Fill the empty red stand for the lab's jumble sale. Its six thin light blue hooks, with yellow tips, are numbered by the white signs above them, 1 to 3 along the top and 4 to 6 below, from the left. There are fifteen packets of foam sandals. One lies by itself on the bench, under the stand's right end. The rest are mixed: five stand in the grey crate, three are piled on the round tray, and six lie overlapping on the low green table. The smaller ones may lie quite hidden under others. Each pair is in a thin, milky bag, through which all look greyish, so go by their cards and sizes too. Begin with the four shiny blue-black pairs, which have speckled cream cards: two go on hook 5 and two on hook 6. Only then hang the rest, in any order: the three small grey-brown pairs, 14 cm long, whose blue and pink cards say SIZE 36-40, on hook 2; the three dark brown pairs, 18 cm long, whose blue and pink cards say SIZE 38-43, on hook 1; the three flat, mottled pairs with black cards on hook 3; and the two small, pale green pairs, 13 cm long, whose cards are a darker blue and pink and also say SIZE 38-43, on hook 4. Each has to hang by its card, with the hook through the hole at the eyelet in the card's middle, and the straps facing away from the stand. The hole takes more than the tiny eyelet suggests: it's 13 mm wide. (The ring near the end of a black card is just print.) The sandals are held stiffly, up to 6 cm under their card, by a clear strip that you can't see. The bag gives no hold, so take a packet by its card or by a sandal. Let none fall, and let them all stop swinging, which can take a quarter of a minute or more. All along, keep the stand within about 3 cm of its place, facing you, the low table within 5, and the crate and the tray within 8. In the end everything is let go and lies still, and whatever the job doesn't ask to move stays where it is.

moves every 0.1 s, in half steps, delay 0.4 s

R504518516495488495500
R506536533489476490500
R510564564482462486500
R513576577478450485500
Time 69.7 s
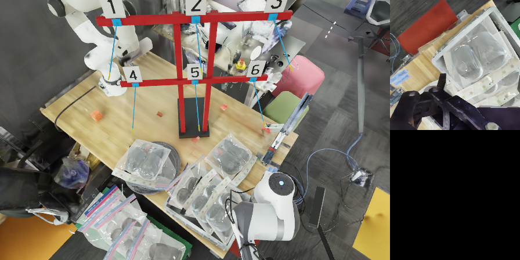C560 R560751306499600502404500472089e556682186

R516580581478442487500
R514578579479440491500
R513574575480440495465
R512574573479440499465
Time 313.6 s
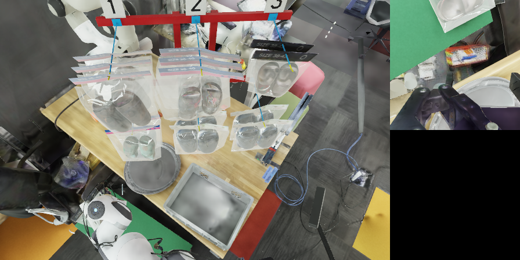C560 R398830333483593531458464583073e485716242

R483572492470552530500
R484576496471550526500
R482580494473548523500
R476568504485526514500
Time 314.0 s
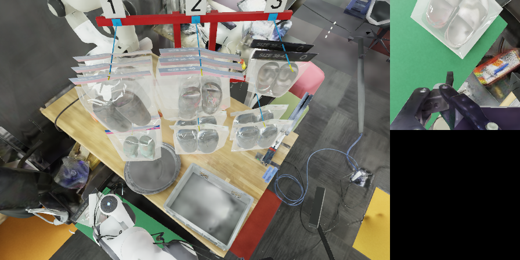C560 R395845329472594518499481598073e484723249

R479556514500504506500
R484526512
R496508509
R502498510
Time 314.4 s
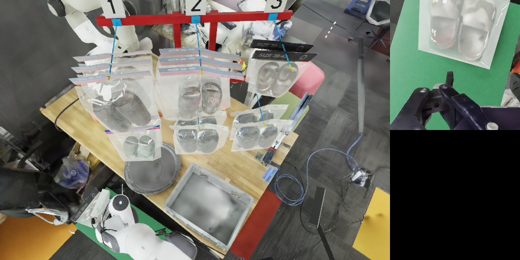C560 R392860327462592511530500595073e483732255

R504500507
R503504503
hold
hold
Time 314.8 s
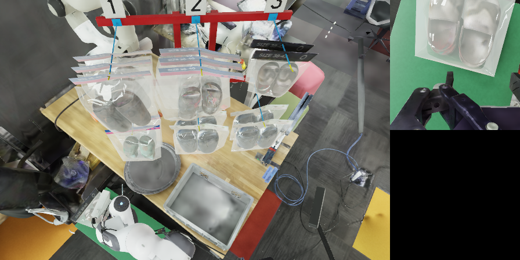C560 R389863328461591512529500596073e482738256

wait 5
R496528499497512495495
R489556497495522489495
R478584495497524486500
R473590499497522488500
R482570511499512494500
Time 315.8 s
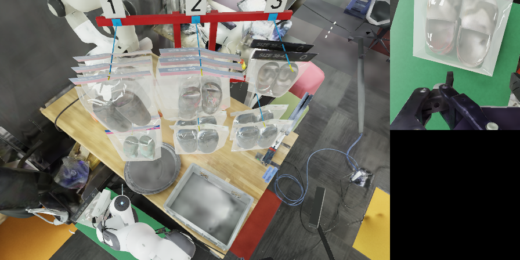C560 R390865329462592512533501594071e481742255

R486550518
R489528513
R491526506
R495514503e498528492
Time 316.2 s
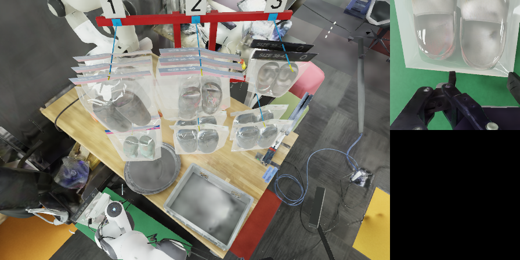C560 R386883327471595515546500589068e476757251

R499504502e496512491
R500496500
hold
R507500502
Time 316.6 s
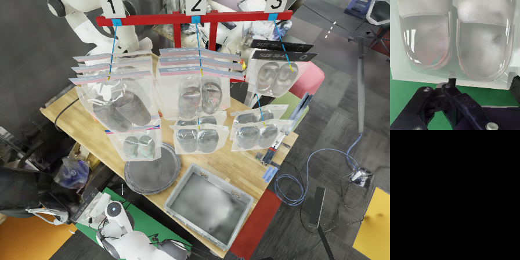C560 R384888329471594515546500589068e476766252

hold
hold
hold
hold
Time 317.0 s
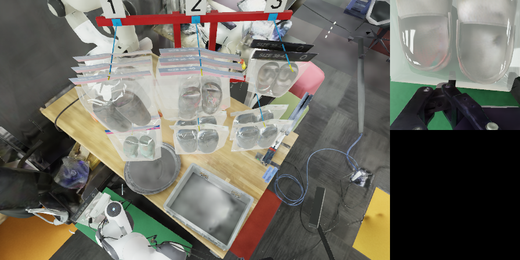C560 R384888329471594515546500589068e476767251

hold
hold
hold
R493502504
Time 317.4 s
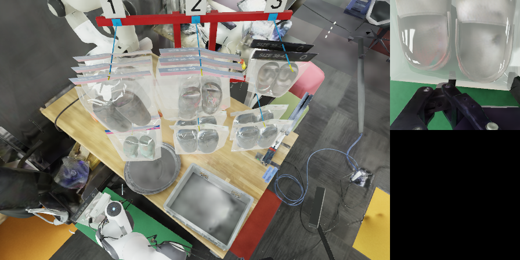C560 R384887329471595515546500589068e476768251

R485504508
R483506513
R487508514
R490506509
R493502504
R496502501
hold
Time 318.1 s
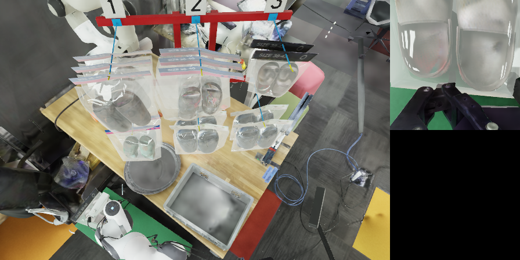C560 R382888331471595515546500589068e477771252

R500502502500500500460
R499502502500500500460
R499500502500500500460
R500500502500500500460
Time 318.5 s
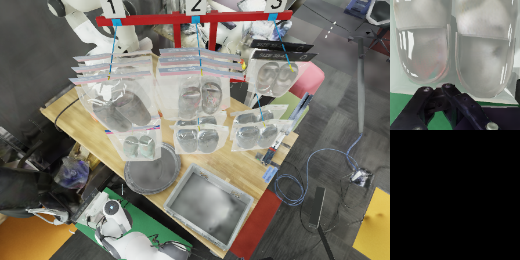C560 R381888331471595515546500589068e478774252

R500502500500500500460
R500502500500500500460
R500502500500500500460
hold
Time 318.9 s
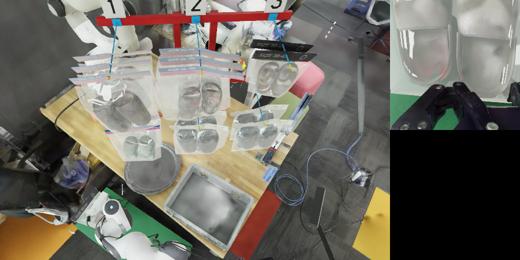C560 R381888331471595515546500589047e478775252

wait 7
R505496497
R509494496
R517490487
R522486482
R533488475
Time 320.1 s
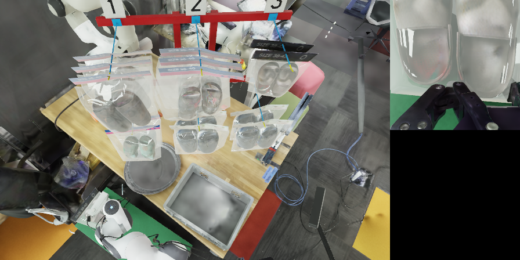C560 R381889331471595515546500589047e478773252

R538492472
R548494467e489436480
R550494463e491436482
R556492459
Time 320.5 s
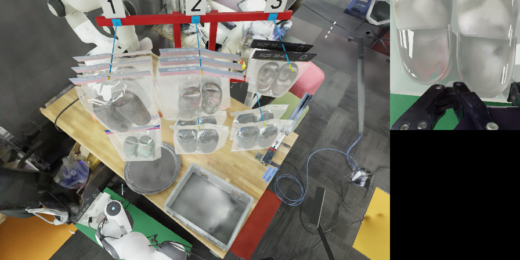C560 R385887329471595515546500589047e476765251

R560492458
R569494456
R572492451
R575492446
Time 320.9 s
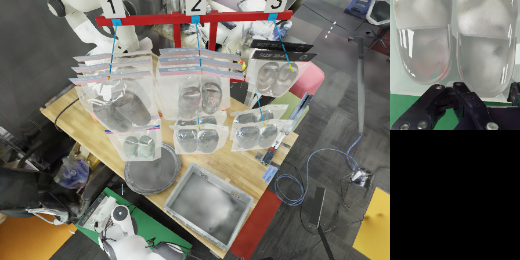C560 R395887322471595515546500589047e475754249

R576492448
R576492450
R576492450
R567494454
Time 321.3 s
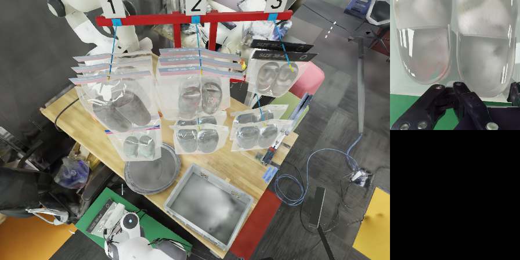C560 R410887312471595515546500589047e478743251

R558498459
R540502471
R528502479
R512502489
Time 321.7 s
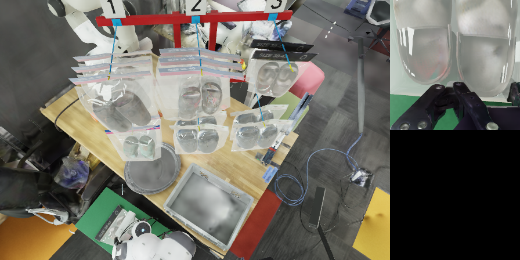C560 R425887303471595515546500589047e485736259

R506500492
R503498495
R501498496
R501498496
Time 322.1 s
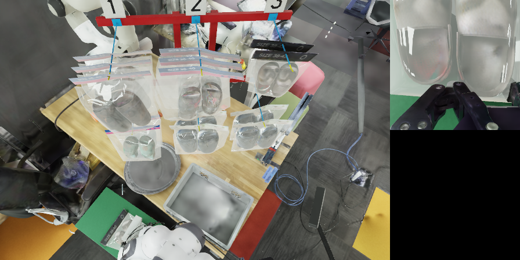C560 R431888299471595515547501589047e491735265

R501498496
R501498498
hold
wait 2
R500498500500500500516
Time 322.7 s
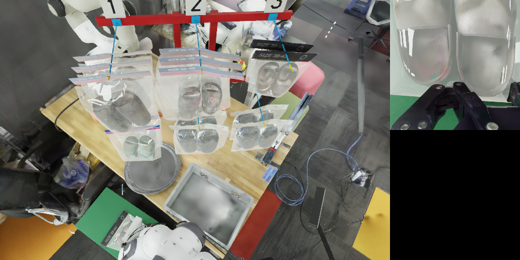C560 R431888299471595515546500589047e491735266

R500498500500500500516
R500498500500500500516
R500500500500500500509
hold
hold
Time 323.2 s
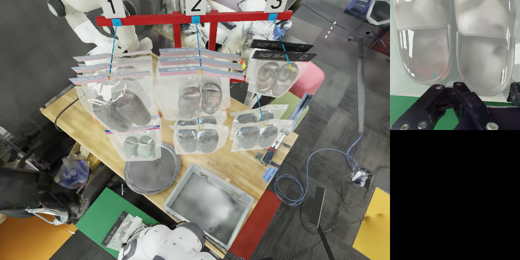C560 R431888299471595515546500589054e491735266

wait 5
R511480493500500498500
R524460488
R521418486
R513394493e521398453
R482380511499486504500
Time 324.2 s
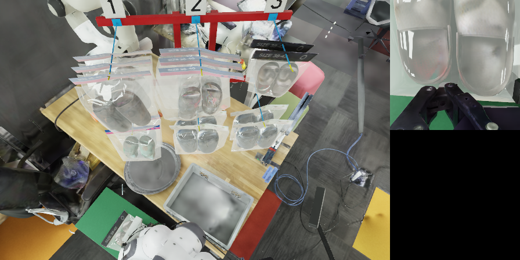C560 R431888298471595515546500589063e492732264

R464384521500470506500
R447424542499452504495
R441460552500440500495e494494485
R440490550502436493500e471522493
